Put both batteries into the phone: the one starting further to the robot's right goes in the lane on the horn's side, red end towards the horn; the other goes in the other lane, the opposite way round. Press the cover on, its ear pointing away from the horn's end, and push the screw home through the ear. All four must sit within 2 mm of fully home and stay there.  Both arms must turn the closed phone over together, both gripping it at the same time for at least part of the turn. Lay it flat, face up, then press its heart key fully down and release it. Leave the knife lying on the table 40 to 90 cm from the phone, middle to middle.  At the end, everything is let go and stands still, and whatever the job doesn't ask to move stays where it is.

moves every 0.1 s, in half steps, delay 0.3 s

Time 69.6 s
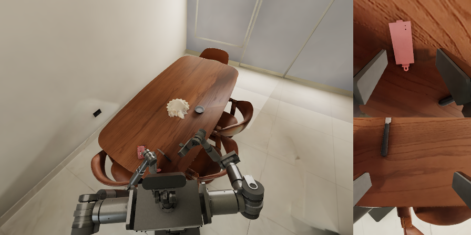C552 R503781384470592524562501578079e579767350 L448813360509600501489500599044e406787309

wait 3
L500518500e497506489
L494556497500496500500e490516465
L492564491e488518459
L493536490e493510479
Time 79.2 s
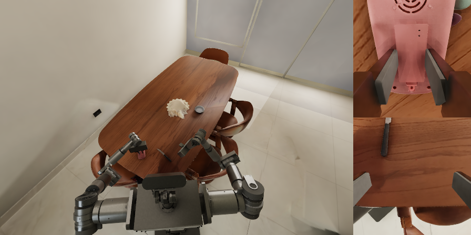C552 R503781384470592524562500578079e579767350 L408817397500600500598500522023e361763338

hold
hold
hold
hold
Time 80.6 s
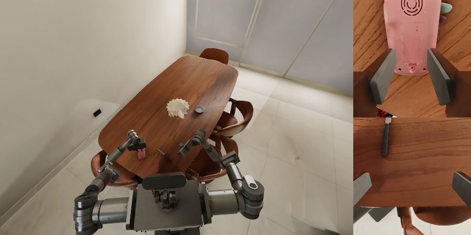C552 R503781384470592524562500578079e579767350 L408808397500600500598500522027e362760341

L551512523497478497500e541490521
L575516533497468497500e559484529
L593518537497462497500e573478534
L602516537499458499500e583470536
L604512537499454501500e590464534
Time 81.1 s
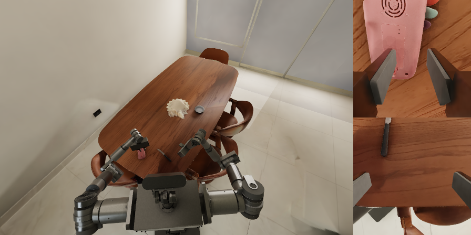C552 R503781384470592524562500578079e579767350 L415810400501600498593500536027e368759343

L604508535499456501500e593458532
L599504529500458503500e590456526
L586500525501462504500e582458520
L571498520503468503500e568462515
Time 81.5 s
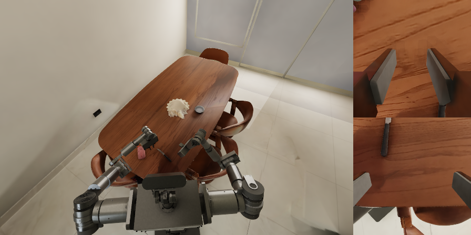C552 R503781384470592524562500578079e579767350 L436815409502600497575500566027e384753350

L554496514503476503500e551470509
L531496509501488501500e533482504
L513496501e511494500
hold
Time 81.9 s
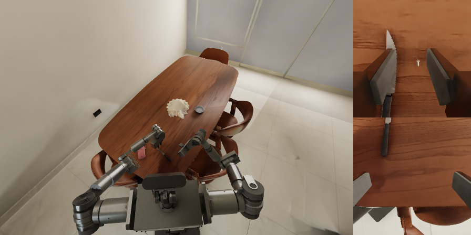C552 R503781384470592524562500578079e579767350 L452816414500600499554501584027e399745354

hold
hold
hold
L501514499e503506497
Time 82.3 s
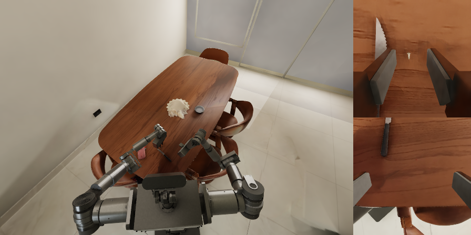C552 R503781384470592524562500578079e579767350 L455815414499600499551501586027e403743355

L503540494e504518490
L504546490e506522489
L501526493e504512493
L500506497
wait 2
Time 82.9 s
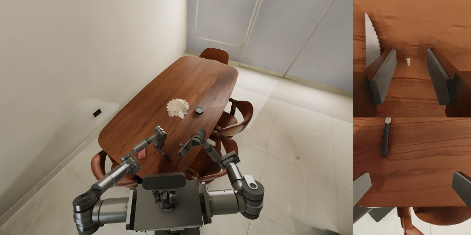C552 R503781384470592524562500578079e579767350 L455821414499600500551501586027e404745353

hold
L500502497500500500495
L500504497500500500495
L497504497
L497504497
L497504497
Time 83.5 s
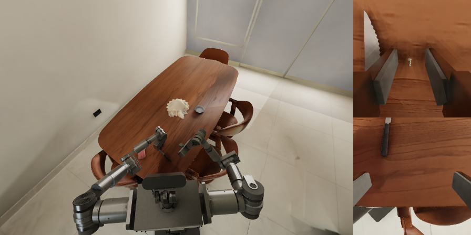C552 R503781384470592524562500578079e579767350 L455822413499600500551501586024e404746353

L499504499
L500504500
L500504500
L500506500
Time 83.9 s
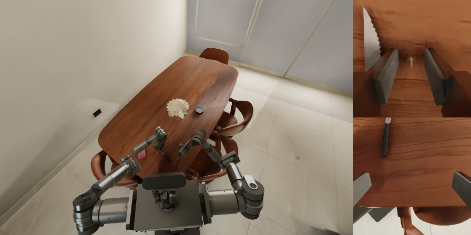C552 R503781384470592524562500578079e579767350 L455822413500600500551501586023e404747353

L499506499
L499504499
L500500500
L500500500
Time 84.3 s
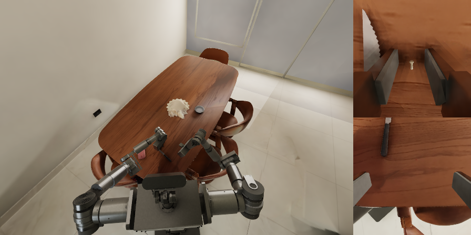C552 R503781384470592524562500578079e579767350 L455823413499600500551501586023e404747353

L500500500
L499496499
L499496499
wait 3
L499502499
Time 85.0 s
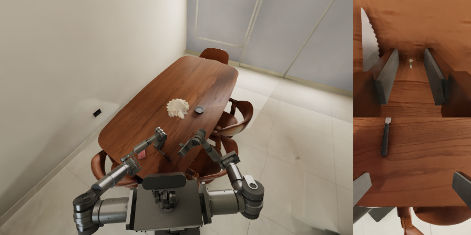C552 R503781384470592524562500578079e579767350 L455823413500600500551500586023e404747353

L499504499
L499504499
L497504500
L497504500
L500500500
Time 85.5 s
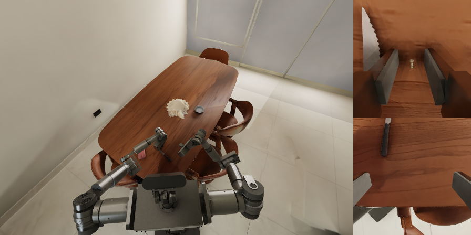C552 R503781384470592524562500578079e579767350 L455823413500600500551500586023e403747353

hold
hold
L501498499
L501496499
hold
L500498503
L499498504
L499500504
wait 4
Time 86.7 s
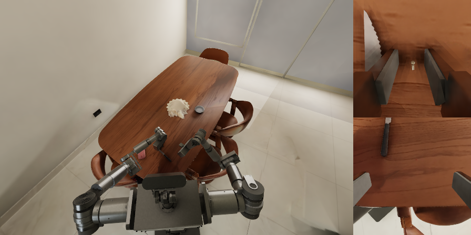C552 R503781384470592524562500578079e579767350 L455823413499600499551501586023e403747353

hold
L500500500500500500477
L500500500500500500477
hold
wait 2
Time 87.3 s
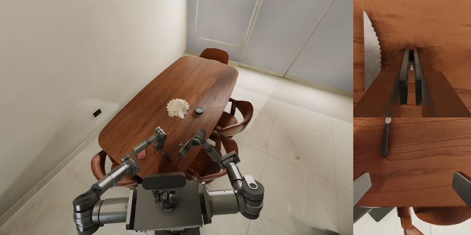C552 R503781384470592524562500578079e579767350 L455823413499600499551501586003e404747353

hold
L500484500
L500470500
L480450494
L458436486
L448434484
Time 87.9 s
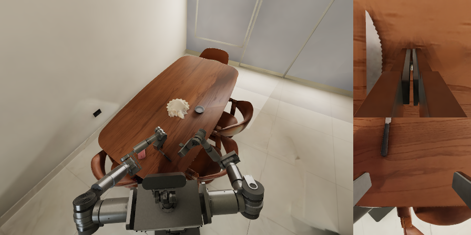C552 R503781384470592524562500578079e579767350 L455821413499600499551501586002e402747353

L446434483
L446434483
L448434484
L449434486
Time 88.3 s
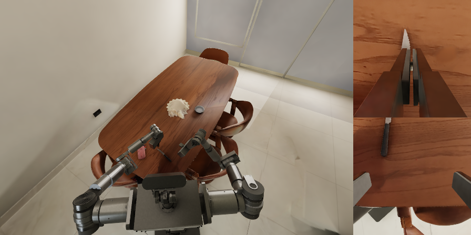C552 R503781384470592524562500578079e579767350 L447808409499600499551501586002e394747354

L448434484
L448432484
L448432484
L470460493501546499499
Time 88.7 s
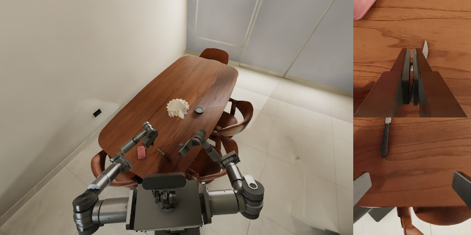C552 R503781384470592524562500578079e579767350 L436794405499600499551501586002e384746354

L493490501501592499499
L494498503501598501499
L494498503501598501499
L494498503501552501499
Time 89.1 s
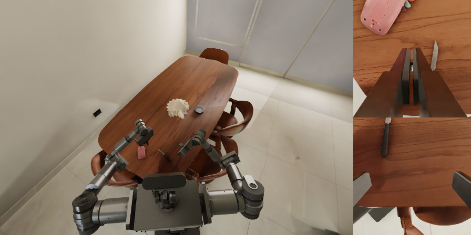C552 R503781384470592524562500578079e579767350 L429783402500600499572500569002e376743355

L494498503501506501499
hold
hold
L497504497497500497499e499504499
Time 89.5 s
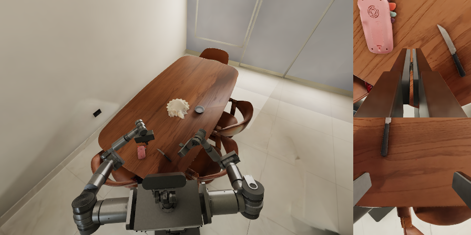C552 R503781384470592524562500578079e579767350 L428783402500600499597500523002e372738357

L496514490492500491499e492516491
L494528483485500482499e485532482
L492540474479500470499e476548470
L487548467475496463499e468560459
L482552465475494457499e465568447
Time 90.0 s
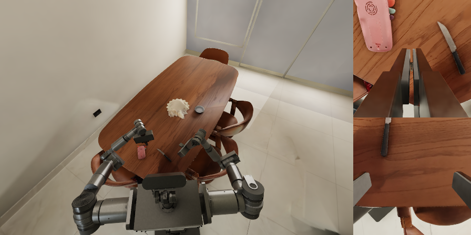C552 R503781384470592524562500578079e579767350 L428785401505600496597496523002e370741355

L475552466476492450499e462574436
L466550469479486448499e461576426
L456546473485482445499e461574418
L445542476490478445499e461570409
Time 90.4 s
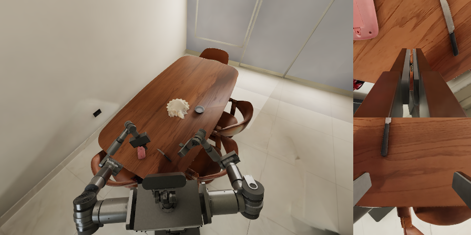C552 R503781384470592524562500578079e579767350 L426794394534591479592471526002e364753346

L434536478496474450499e464564406
L422532481502472453499e467556406
L415528485506470460499e471546411
L411526487507468468499e475538415
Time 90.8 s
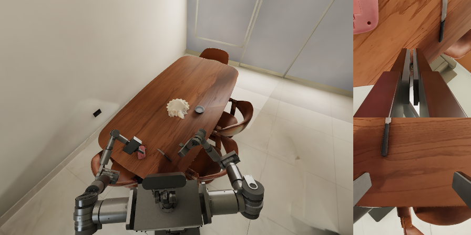C552 R503781384470592524562500578079e579767350 L417802389571567479569440540002e356768329

L415520488510470473499e479530425
L425516487510476482499e483522438
L441512488507482487499e489514455
L465508493503488494499e493508473
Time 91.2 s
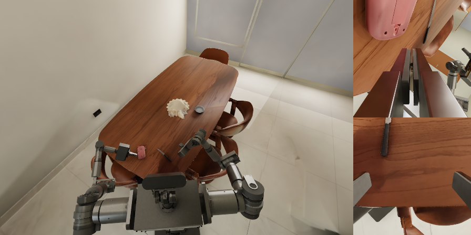C552 R503781384470592524562500578079e579767350 L400806387590543500538421547002e350777312

L486504497e497504489
hold
hold
hold
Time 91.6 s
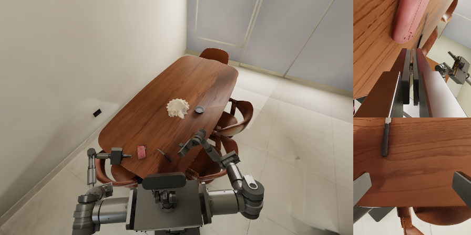C552 R503781384470592524562500578079e579767350 L389808386592536513526416547002e348780303

hold
L500500500542516506499
L500500500585534512499
L501500499592536513499
L500500500592536513499
L500502500590536515499
L500500500590536512499
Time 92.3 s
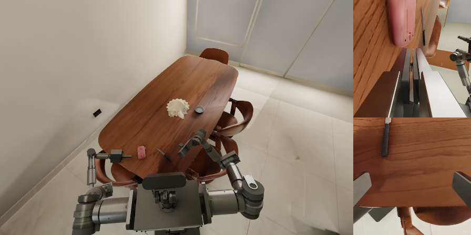C552 R503781384470592524562500578079e579767350 L389808385593536513536407503002e348780303

L500500500590536512499
L500500500590534515499
L500500500592536513499
L500500500592536513499
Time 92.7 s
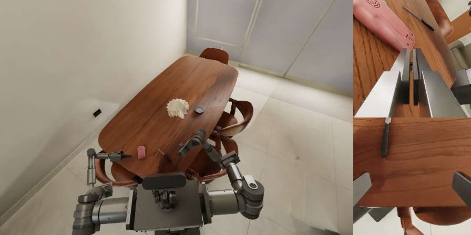C552 R503781384470592524562500578079e579767350 L389808385593535513534437430002e348780303

L500500500548518509499
L501500499507502501499
hold
hold
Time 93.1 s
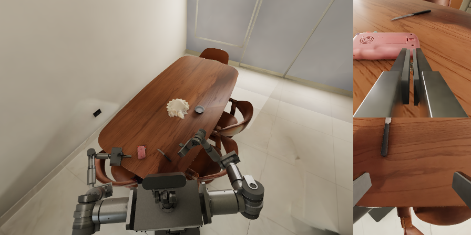C552 R503781384470592524562500578079e579767350 L389808385593536513514497401002e348780303

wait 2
L525506506503502492499e516504507
L583516516509504472499e552516519
L627518521513502459499e580524524
L610512515509500466499e571520517
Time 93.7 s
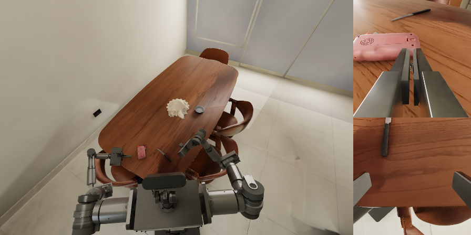C552 R503781384470592524562500578079e579767350 L390809386593535513514500401002e349780303

L554504506502500484499e534508509
L514500503
hold
hold
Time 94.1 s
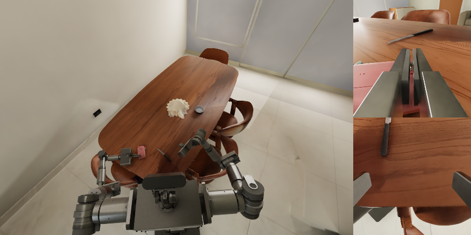C552 R503781384470592524562500578079e579767350 L410812388598513513513504401002e360784306

hold
L500502500
L500504500
L500504500
L500504500
L499504499
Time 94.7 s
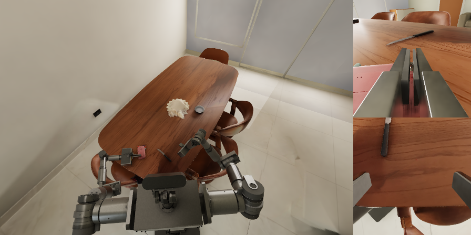C552 R503781384470592524562500578079e579767350 L410812389598512514513504401002e361784306

L499506499
L500506500
L500504500
L500504500
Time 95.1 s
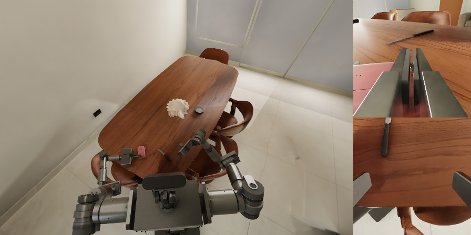C552 R503781384470592524562500578079e579767350 L410813389598512514513504401002e361784306

L500504500
L500506500
L500506500
L500504500
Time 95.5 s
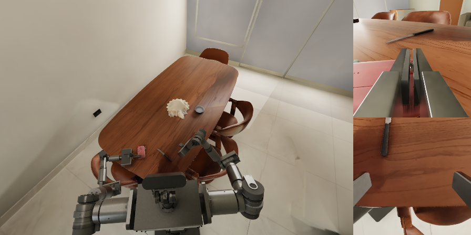C552 R503781384470592524562500578079e579767350 L410813389598512514513504401002e361784307

L500504500
L500506500
L500500500
L500500500
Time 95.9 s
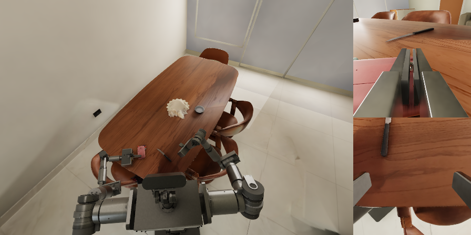C552 R503781384470592524562500578079e579767350 L410814389598512514513504401002e361783307

hold
hold
hold
L500498500
L500496500
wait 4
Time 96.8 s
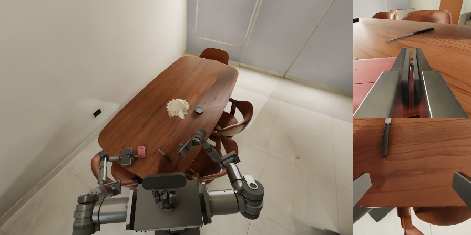C552 R503781384470592524562500578079e579767350 L410814389598512514513504401002e361783307

hold
L500498500
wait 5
L500498500
hold
hold
hold
hold
L500500500500500500514
